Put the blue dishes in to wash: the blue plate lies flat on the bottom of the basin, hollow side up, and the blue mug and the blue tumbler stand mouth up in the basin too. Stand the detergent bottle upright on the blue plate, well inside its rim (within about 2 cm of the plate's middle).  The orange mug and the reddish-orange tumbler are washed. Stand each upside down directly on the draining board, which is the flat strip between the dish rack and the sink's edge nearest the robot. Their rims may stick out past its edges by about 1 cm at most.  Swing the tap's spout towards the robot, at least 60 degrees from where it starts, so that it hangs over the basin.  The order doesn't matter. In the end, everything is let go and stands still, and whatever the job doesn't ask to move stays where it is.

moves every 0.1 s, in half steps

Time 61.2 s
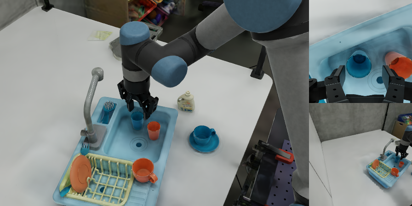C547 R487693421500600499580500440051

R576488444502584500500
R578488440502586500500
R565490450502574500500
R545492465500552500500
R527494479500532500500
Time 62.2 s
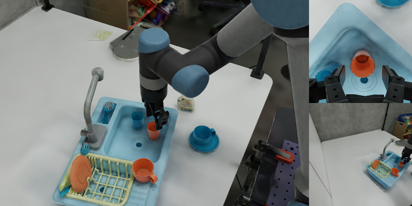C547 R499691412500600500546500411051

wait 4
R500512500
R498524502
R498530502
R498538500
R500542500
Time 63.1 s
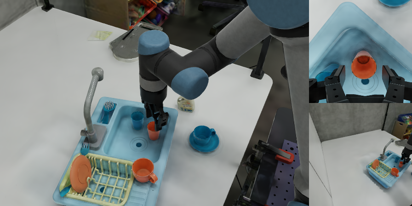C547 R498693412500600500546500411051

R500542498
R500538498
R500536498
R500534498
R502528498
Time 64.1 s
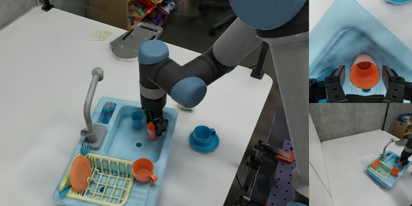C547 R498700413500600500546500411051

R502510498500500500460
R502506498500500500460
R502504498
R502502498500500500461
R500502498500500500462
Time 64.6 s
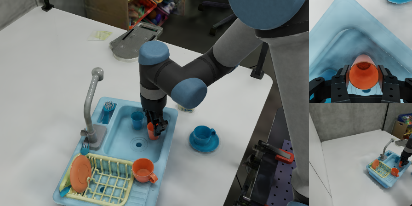C547 R498700413500600500546501411038

R500490498500500498462
R500480498498500498462
R502474498
R500468498
R498474500
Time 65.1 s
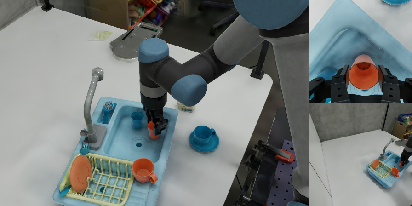C547 R499698412501600499546499411038

R498480500
R498486502
R496492502
R496494502
R496494502
R496496502
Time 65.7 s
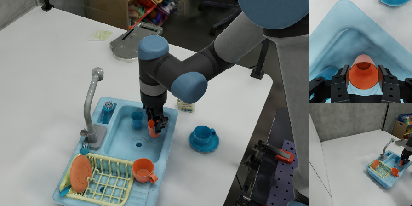C547 R499696412501600499546499411038

R498496502
hold
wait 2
R487484478
R460440423
R432380346
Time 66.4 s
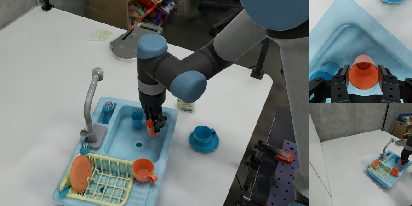C547 R497693409500600500546499411038

R417324264
R434346292
R455384341
R473374317
R486368300
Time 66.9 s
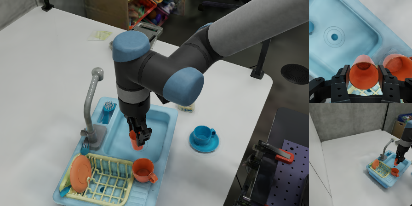C547 R487672381500600500546499411038

R493390332
R502404352
R505438402
R504462440
R503480468
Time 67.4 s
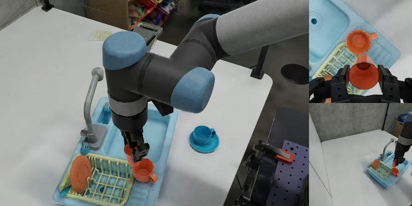C547 R487659361500600500546499411038

R502490484
R502496492
R500498496
hold
hold
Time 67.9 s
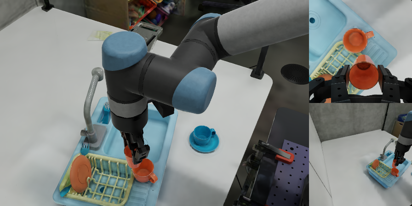C547 R487658360500600500546499411038

R498530486
R499594450
R504652416
R511668404
R514638422
R514594446
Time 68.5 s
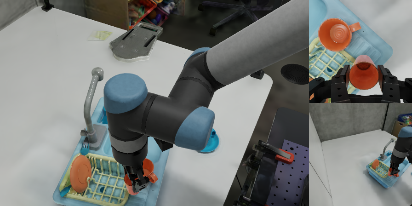C547 R487675350500600500546500411038

R511554470
R508530484
R506518492
R504510496
R504506500
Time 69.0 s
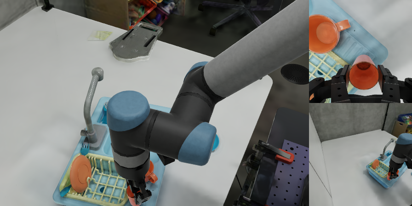C547 R488681347500600500546500411038

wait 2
R500496504
R498496504
R498496504
R498496502
R498496502
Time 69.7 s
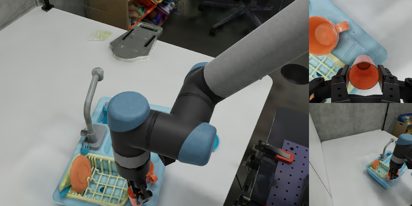C547 R489681347501600499546499411038

R498496502
R498496500
R498496500
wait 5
R498508500
R496514500
R496514500
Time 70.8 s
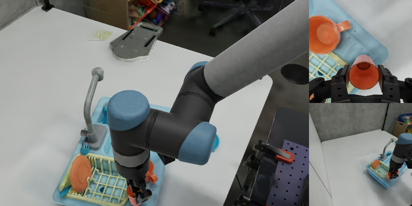C547 R488681347500600500546500411038

R496512498
R498516498
R498522498
R500524498
R500524498
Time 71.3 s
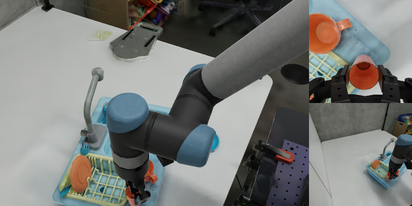C547 R487682347500600500546500411038

R502522498
R502518498
R504514498
R504512498
R504510498500500500514
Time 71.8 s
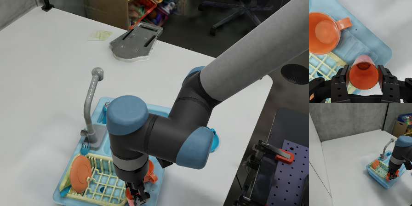C547 R487684347500600500546500411038

R504508498500500500514
R504508498500500500514
R504504498500500500514
R502490498500500500513
R502476498
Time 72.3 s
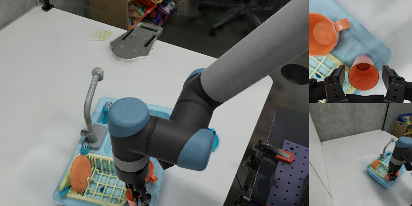C547 R488685347500600500546500411052

R500464498
R498458500
R496452500500500500521
R496450502500500500521
R496460502500500500521
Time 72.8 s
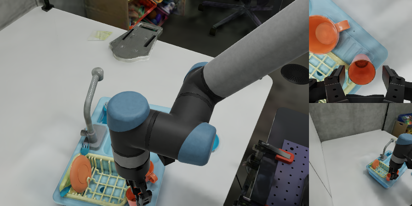C547 R488680347501600499546499411058

R496468502502500502521
R496478502502500502509
R494484502
R494488502
R496490502
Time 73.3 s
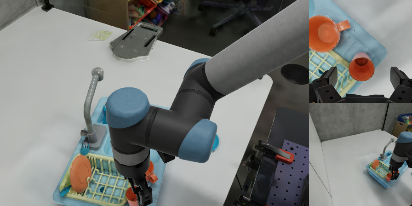C547 R488678347500600500546500411073

R496490502
R496492502
R498494502
hold
hold
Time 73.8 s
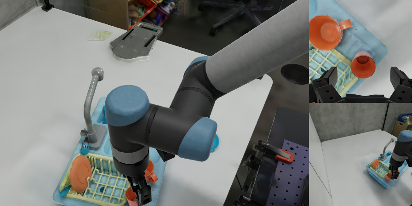C547 R488677347500600500546500411073

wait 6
R502504512498508500500
R507508542498530500500
R514512582498556500500
R523516613500580500500
R530518629500590498500
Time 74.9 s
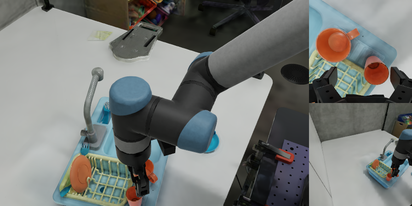C547 R489677355500600500529500404073

R529516613500580498500
R524512581500558498500
R517510552500536500500
R511508528500520500500
R506506514500510500500
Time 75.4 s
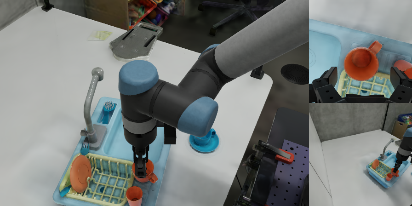C547 R492679367500600500501500400073

R504504506
R502504502
R502504500
hold
hold
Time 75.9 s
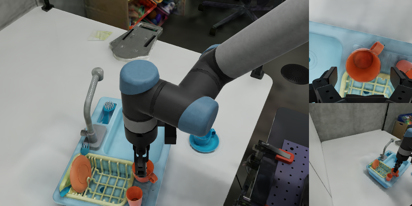C547 R492679367500600500499500400073

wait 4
R500510500
R498522500
R498530502
R498536502
R500538500
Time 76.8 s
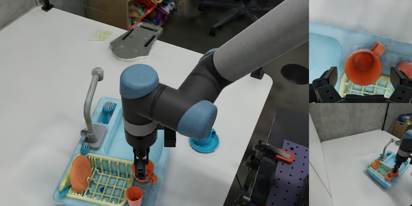C547 R492682367500600500499500400073

R500538500
R500536500
R500530500
R500524500
R500518500
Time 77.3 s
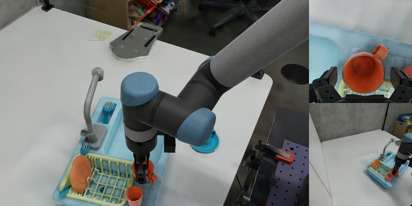C547 R492687367500600500499500400073

R500512500
R500506500500500500460
R500502500500500500460
R500500500500500500460
R500498500
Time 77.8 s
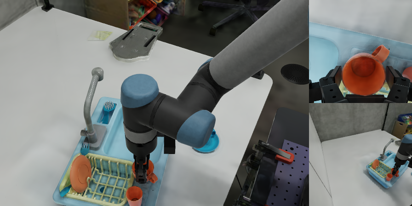C547 R492688367500600500499500400057

R500496500500500500460
R500496500500500500460
R500486500500500500460
R500476500500500500460
R502476500500484500490
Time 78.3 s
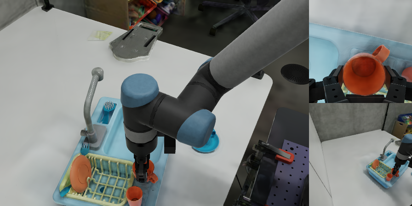C547 R492688367500600500499500400054

R500478500500470500490
R500482502500456500490
R500488502500446500490
R500490502500440502490
R500490504500438502490
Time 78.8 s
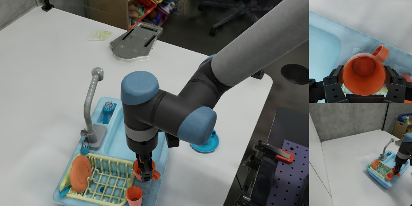C547 R493686367501600500521500402054

R500492504500436502490
R502492502500436502490
R502492502500436502490
R502492502500436502490
R502496502500452502490
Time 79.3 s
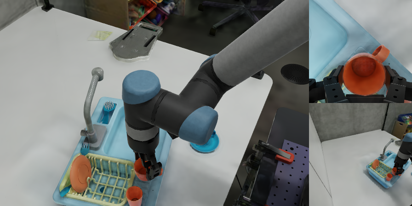C547 R493686367501600500552499414054

R500502502500468502490
R498504502500482502490
R498506500500492500490
R498506500
R500506500
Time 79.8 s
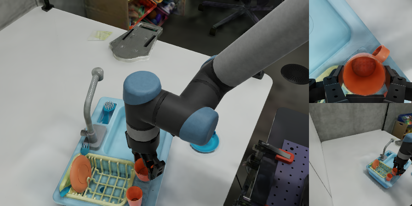C547 R493687367500600500560499420054

hold
hold
R498500500500500502514
R498500500500500502513
R498498500500500502513
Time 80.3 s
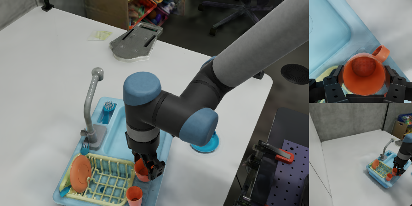C547 R493687367500600500560500420054

R498498500500500500513
R500486500500500500512
R500474500
R500462500
R498464502
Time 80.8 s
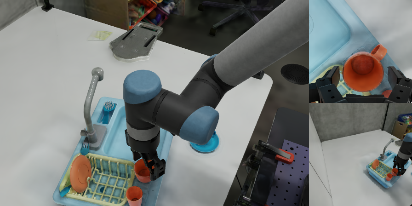C547 R493685367500600499560499420067

R498460502502500500506
R498456502502500500506
R498462502502500500506
R498464502500500500506
R496466500
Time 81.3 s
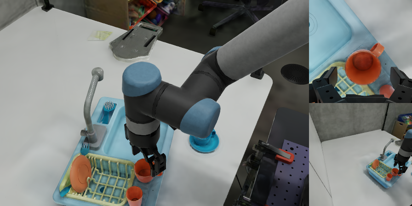C547 R494680367501600500560499420073

R496472500
R496480500
R496486500
R498490500
R498492502
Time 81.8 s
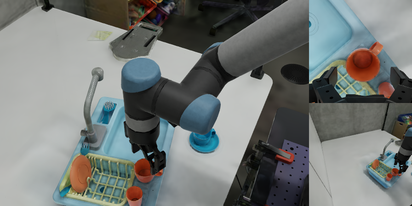C547 R493678367501600499560499420073

R498492502
R498494502
R498494500
hold
hold
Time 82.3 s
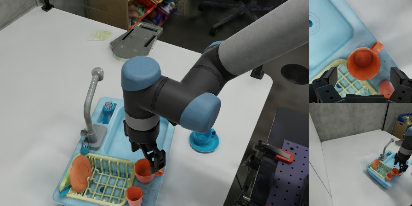C547 R493677367500600500560499420073

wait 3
R504506510
R517516540500498500500
R540530581
R570546626500494500500
R603562663500492500500
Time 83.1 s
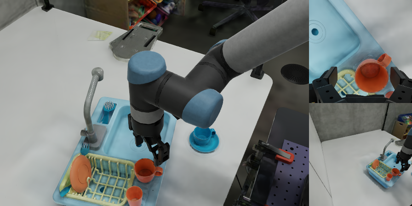C547 R497679376500600500561500421073

R635572688500492500500
R664578695500490500500
R634564650500492500500
R648562640500492498500
R654560624500492498500
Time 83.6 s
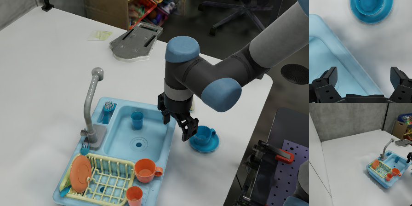C547 R517689402500600501565501424073

R659558614498494498500
R651552598498494498500
R622542571
R583530544
R551520523
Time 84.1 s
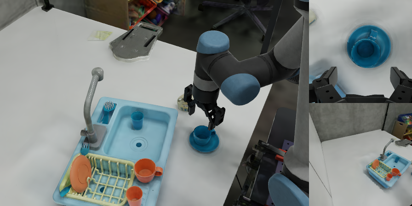C547 R536695416500600500567500426073

R528512509
R516508502
R508506498
R504504498
hold
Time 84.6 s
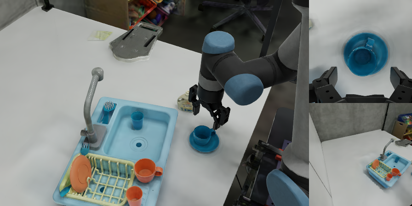C547 R539696417500600500567500426073

R496500498
R496498498
R496498498
R496498498
hold
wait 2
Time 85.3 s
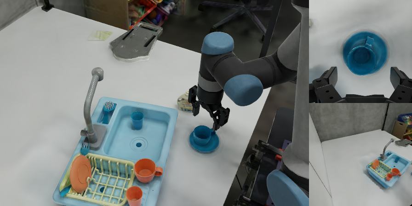C547 R539696416501600499567499426073

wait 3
R500510502502490502500
R498522502500482502500
R498530502500478502500
R500540500500472500500
R500546498500470500500
R500544498500470500500
